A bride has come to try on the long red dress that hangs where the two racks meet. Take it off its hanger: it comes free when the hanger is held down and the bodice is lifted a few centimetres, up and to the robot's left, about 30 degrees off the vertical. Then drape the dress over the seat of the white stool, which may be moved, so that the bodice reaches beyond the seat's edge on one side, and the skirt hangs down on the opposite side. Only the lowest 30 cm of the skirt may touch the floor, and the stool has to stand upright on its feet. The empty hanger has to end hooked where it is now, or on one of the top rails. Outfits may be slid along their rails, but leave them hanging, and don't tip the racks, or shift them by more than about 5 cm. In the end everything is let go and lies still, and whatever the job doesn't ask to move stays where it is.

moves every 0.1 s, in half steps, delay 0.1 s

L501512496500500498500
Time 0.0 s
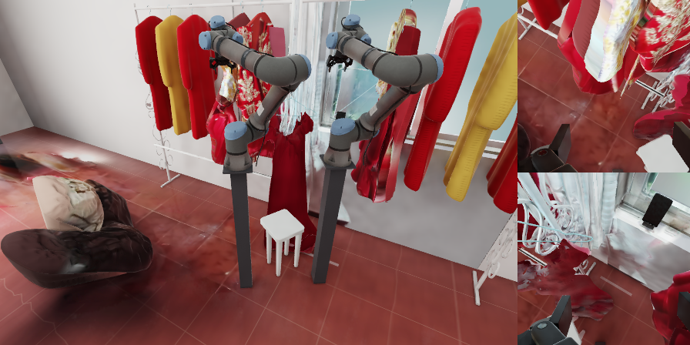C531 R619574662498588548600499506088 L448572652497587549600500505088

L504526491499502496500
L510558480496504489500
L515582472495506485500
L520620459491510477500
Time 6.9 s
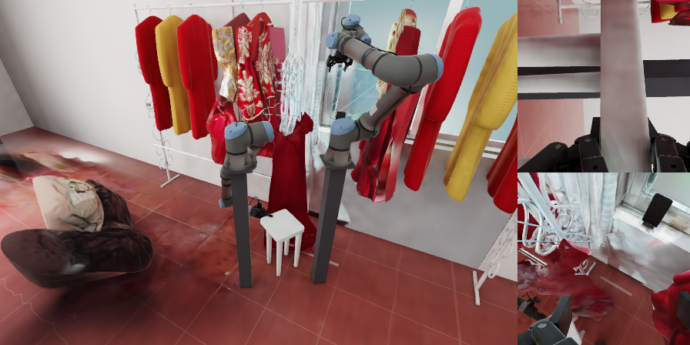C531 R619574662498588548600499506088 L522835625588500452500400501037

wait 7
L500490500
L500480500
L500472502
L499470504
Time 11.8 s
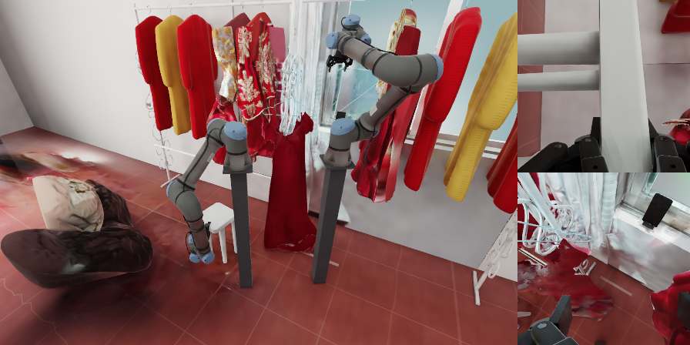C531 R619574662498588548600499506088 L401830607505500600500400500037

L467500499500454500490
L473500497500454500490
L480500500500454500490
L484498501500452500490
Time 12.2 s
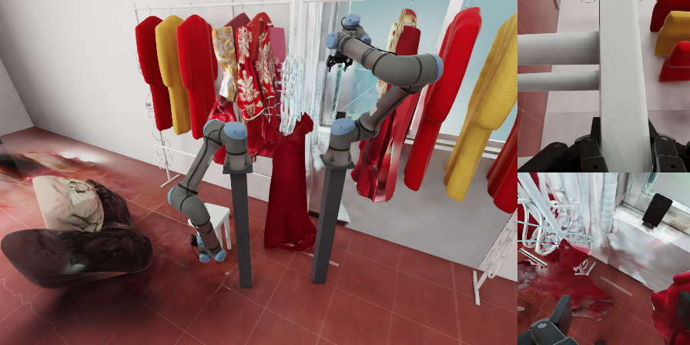C531 R619574662498588548600499506088 L396830607476500597500400500037

L490512502500466500490
L494524501500478500490
L498530502500492500490
L500524502
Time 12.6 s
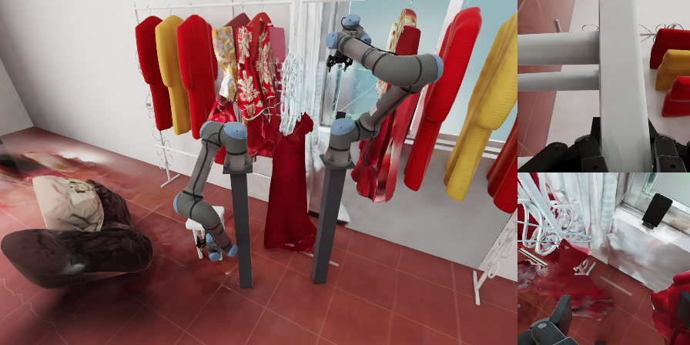C531 R619574662498588548600499506088 L394833607460500591500400500037

L500516500
L500500500
L500500500
L502476502
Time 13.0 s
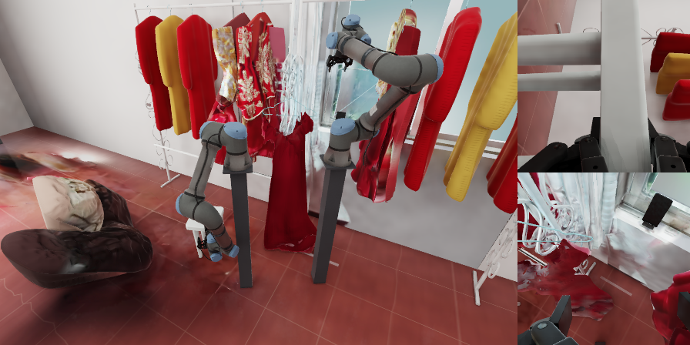C531 R619574662498588548600499506088 L395833607459500591500400500037

L499490496
L500492498
hold
hold
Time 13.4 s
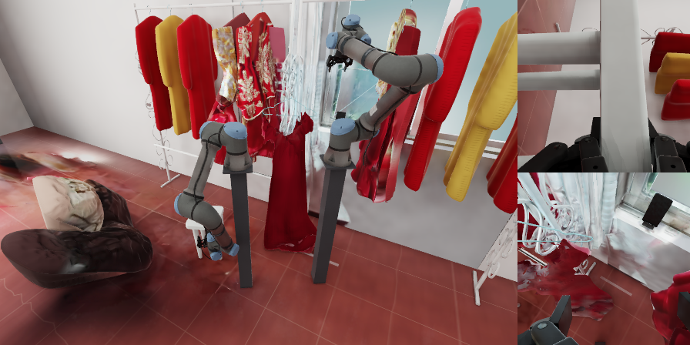C531 R619574662498588548600499506088 L395831607459500591500400500037

hold
L500500500502500500540
L500500500502500500540
L500500500500500500540
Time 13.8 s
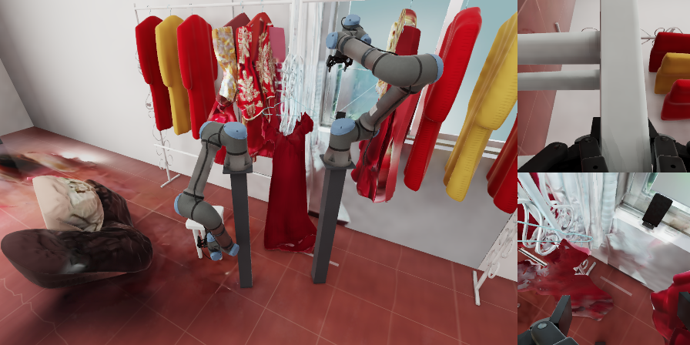C531 R619574662498588548600499506088 L395831607459499591499400499044

L500502500498500500535
L500500500500500500524
L497502496500500500512
hold
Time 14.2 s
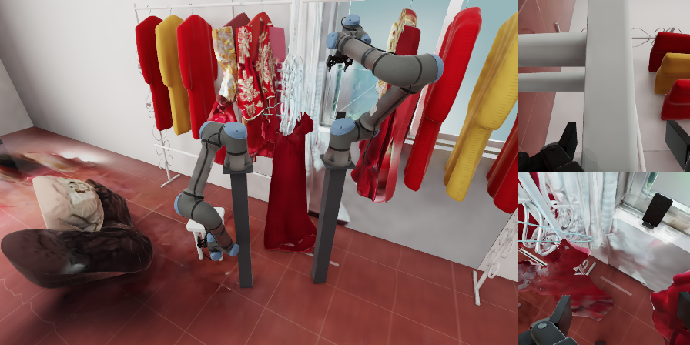C531 R619574662498588548600499506088 L395831607459499591499400499079

hold
hold
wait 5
L506500489
L511500475
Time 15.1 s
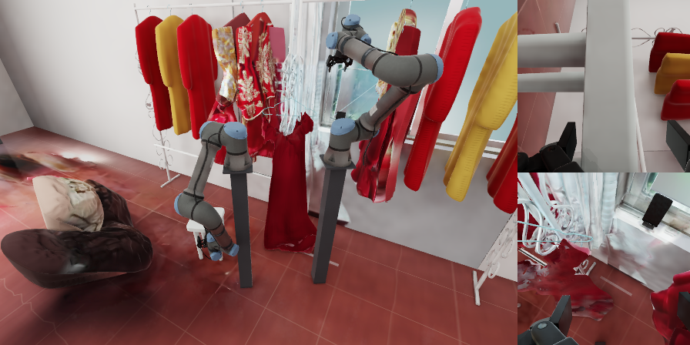C531 R619574662498588548600499506088 L395831606460500591500400500079

L522498450
L530498437
L529474435499506504500
L524450440496512511500
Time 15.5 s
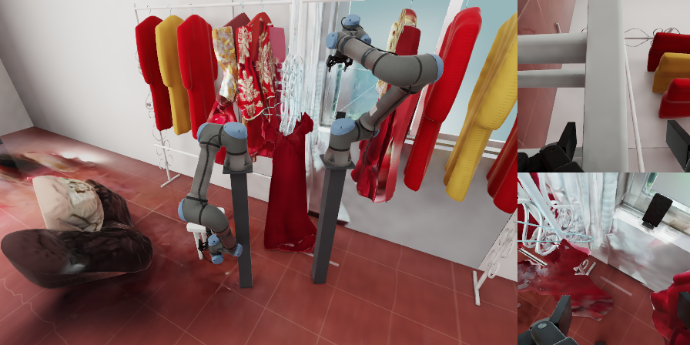C531 R619574662498588548600499506088 L399830597460500592500400499079

L517398462494524520506
L512366477493532526506
L521344502495542534508
L530348506496544540500
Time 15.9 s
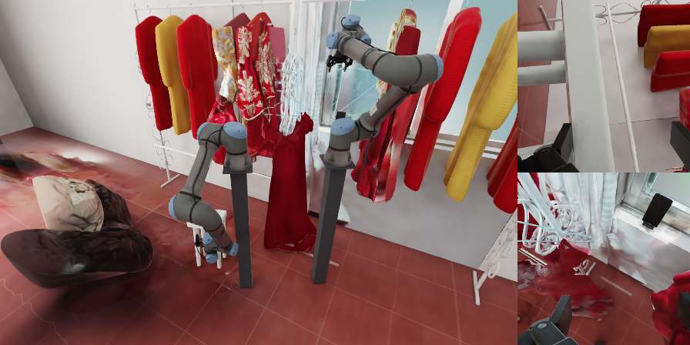C531 R619574662498588548600499506088 L402808592478498598515401502085

L550358522501548543500
L558368533503550544500
R491508504504496501500 L566378542507550543500
R482516510509492504500 L566380542507550545500
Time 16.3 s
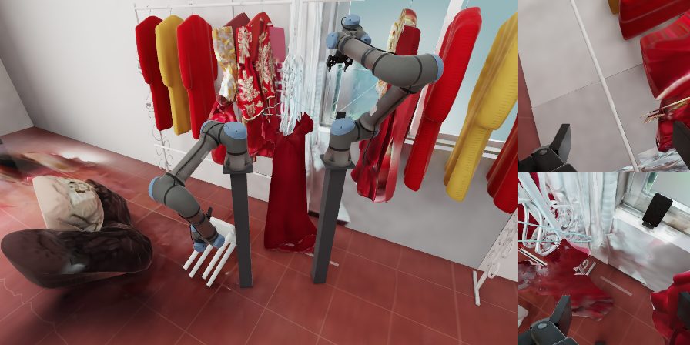C531 R619575662498587548600499506088 L412783598510495599540409491087

R465530519516482507491 L569380547511550545500
R454538524520478510491 L572380551511550545500
R448546527525476511486 L577378558515548542500
R446546525527476511494 L578378561517548541500
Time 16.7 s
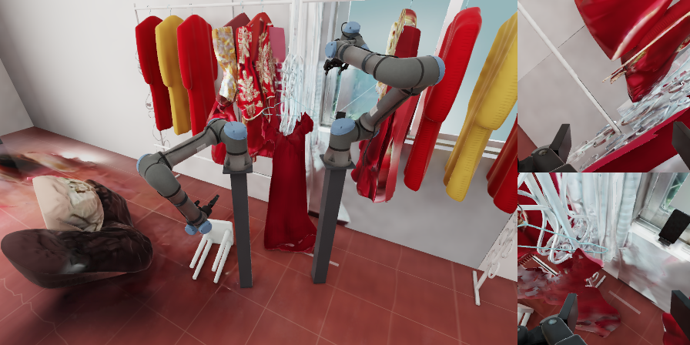C531 R611581666487581558598503518079 L426761608542495591557424469087

R446546527527474511489 L582378569523548540500
R446546525525474511494 L585378576526550537500
R448546527525474511488 L586378582530548535500
R448546527525476511494 L587380586531548532500
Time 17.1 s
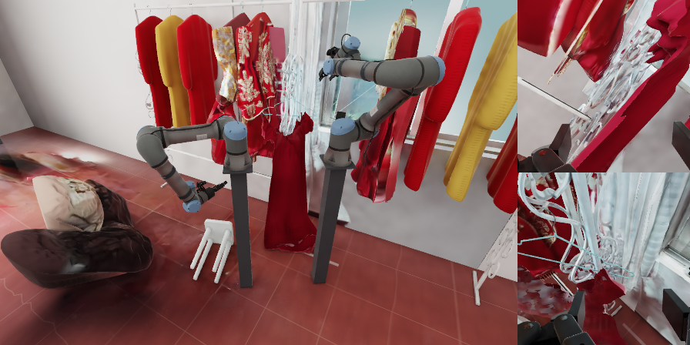C531 R601589671471568567594506535067 L442738622569495572559446440087

R448548527525476511488 L590384590533546530500
R446548527523476512494 L594386591533546530500
R448548525524476509489 L605402593532544528500
R448546525524476509494 L615416593530544528500
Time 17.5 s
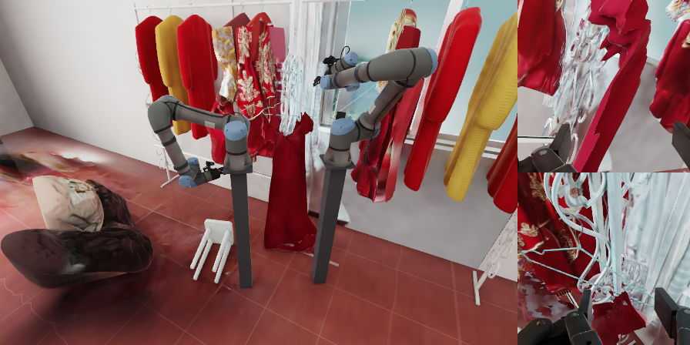C531 R591598676456555571587505550055 L459717639588497548545471416087

R452544524524476509489 L630446594528544525500
R452544526522476510494 L636462594527542523500
R453546528518480509490 L641490589524536517500
R449548531516482507495 L642504585522532516500
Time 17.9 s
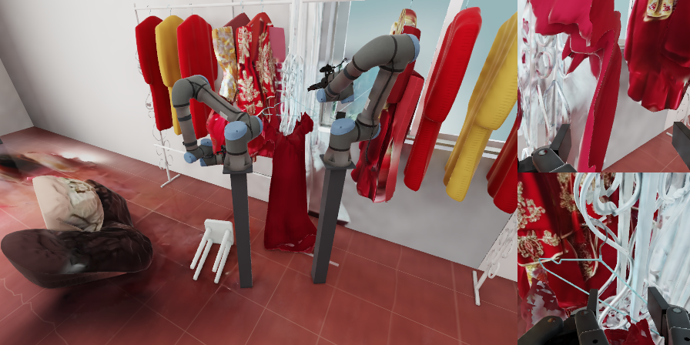C531 R582605681442541571578502563044 L484710656597504523524492403087

R454544534511488506500 L635534568513522512500
R456540536509492502500 L626554558510516508500
R461536539 L604568538502506502500
R463536540 L592568530
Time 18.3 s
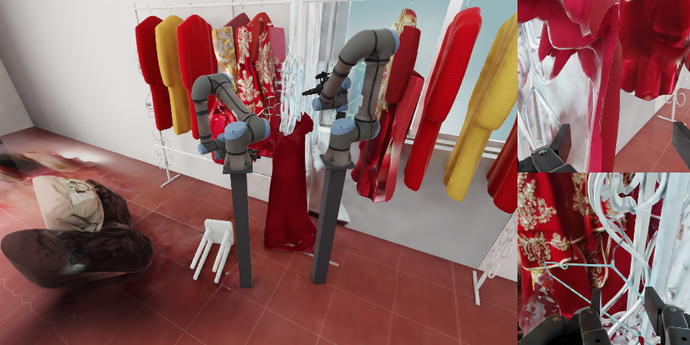C531 R575613687437536569574500567039 L508718667599509512513499401087

R470530535 L561552518
R475524528 L541536512
R487512515 L515516505
R493504506 L507508503
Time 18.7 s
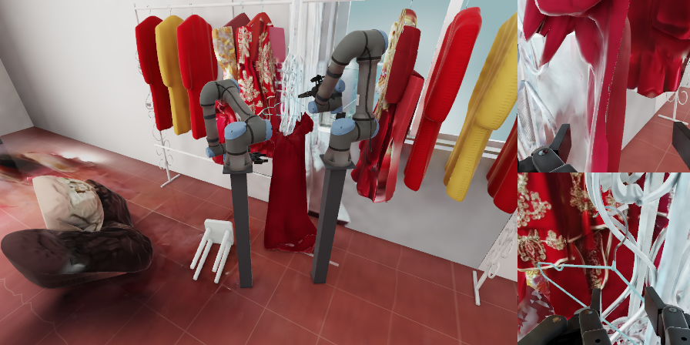C531 R570618692437536569574500567039 L516725669599508513513499401087

hold
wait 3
L487496495500500502500
L473492489501500504500
L438484478500502510500
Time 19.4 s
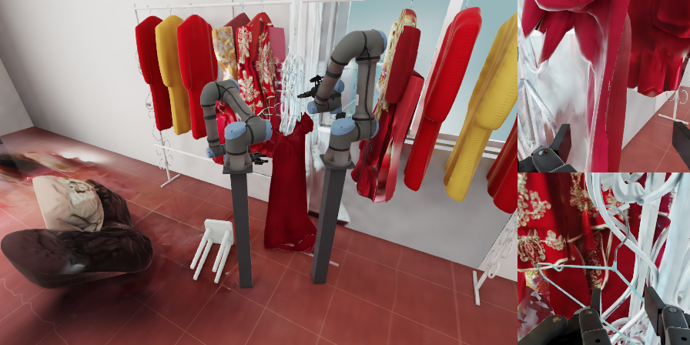C531 R570618692437536569574500567039 L514725668599509513513499401087

L412476471501502516500
L386476462502502520500
L379478458503502522500
L368504456502504530500
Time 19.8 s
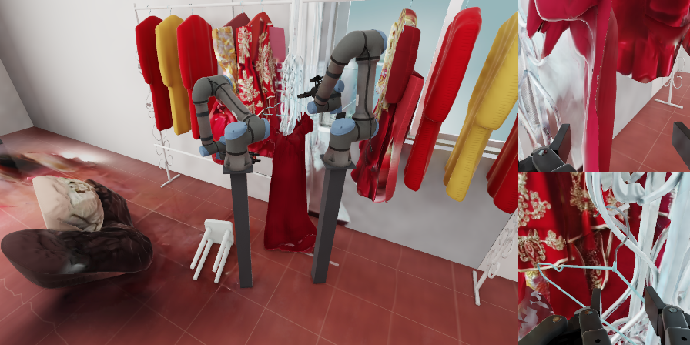C531 R570618692437536569574500567039 L496721662597520511511501401087

L366526456501506536500
L365572461501508547500
L366598462501508553500
L370624466502508559500
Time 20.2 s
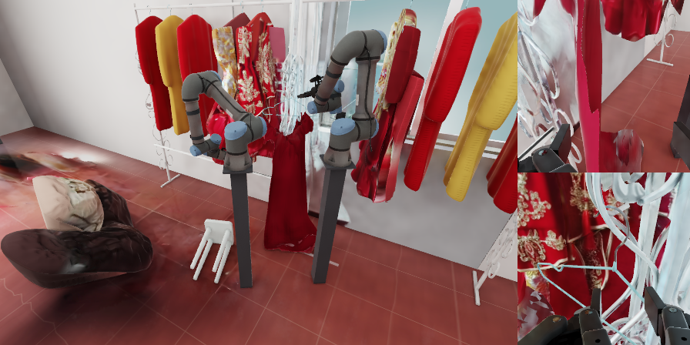C531 R570618692437536569574500567039 L472732655589546507506505400087

L374628465502508559500
L380636472502508557500
L383640477501508555500
L392648490503508553500
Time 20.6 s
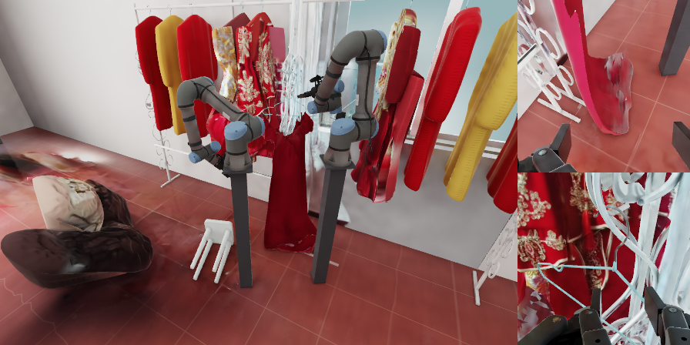C531 R570618692437536569574500567039 L449756650566575504499507400087

L399652496503508553500
L410658508502506549500
L417662515501506547500
L425664524501506543500
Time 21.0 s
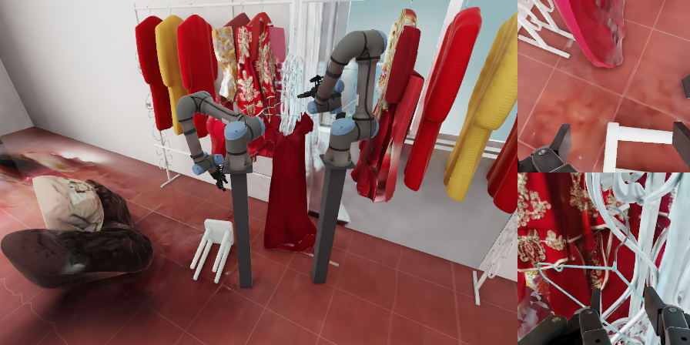C531 R570618692437536569574500567039 L432785651539592503492507401087

L428664527501506543500
L432664528500506541500
L432666528502506540500
L444654524501506533500
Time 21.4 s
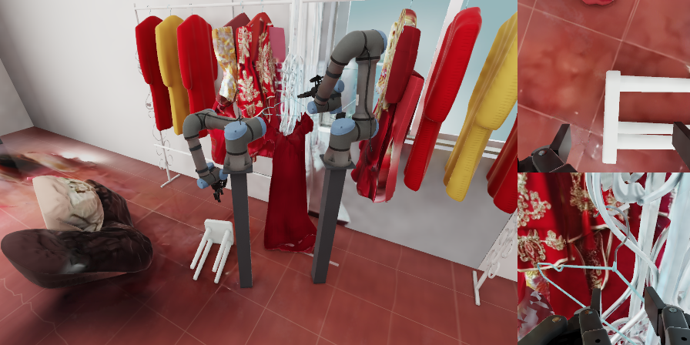C531 R570618692437536569574500567039 L419815656514599503486505401087

L453640520501504524500
L468624515499502515500
L476622511500502510500
L485614507
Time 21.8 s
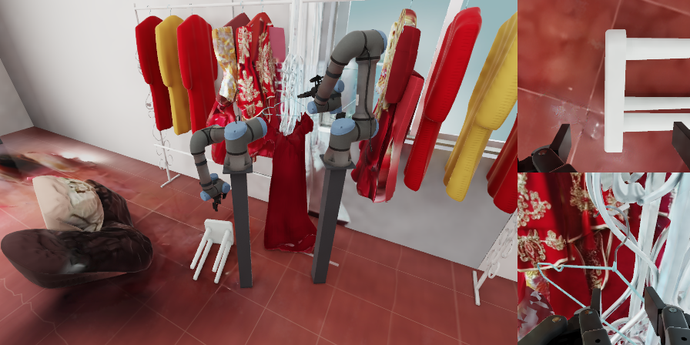C531 R570618692437536569574500567039 L411839659501600503484504401087

L487610505
L493582504
L494558501
L498524500
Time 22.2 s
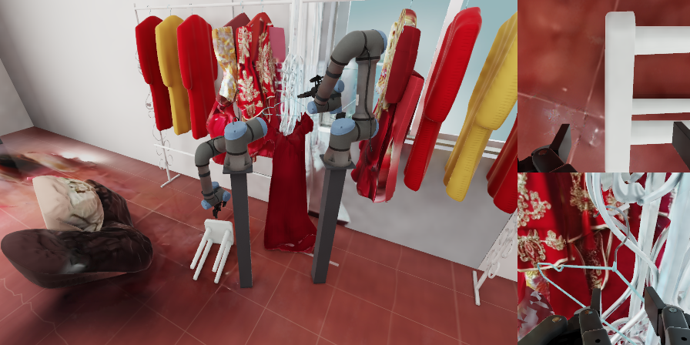C531 R570618692437536569574500567039 L410856661501600504483504401087

L498510498
hold
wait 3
L498512500
L496524501
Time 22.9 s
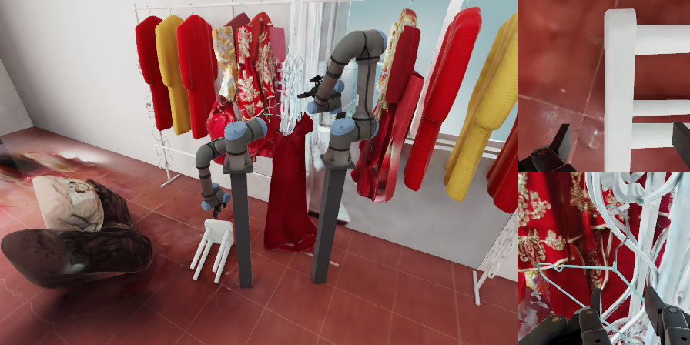C531 R570618692437536569574500567039 L409857660501600503483503401087

L495552497500500500493
L495570495500500498493
L495576497500500498487
L498570498500500500493
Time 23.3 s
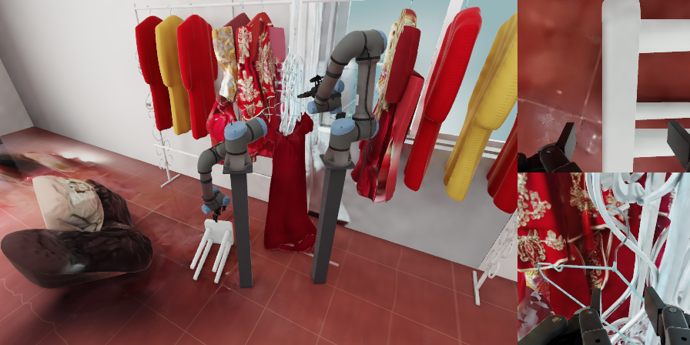C531 R570618692437536569574500567039 L408868660501600503483503401080

L502564500500500500487
L502562500500500500493
L502550502500500500490
L502540500
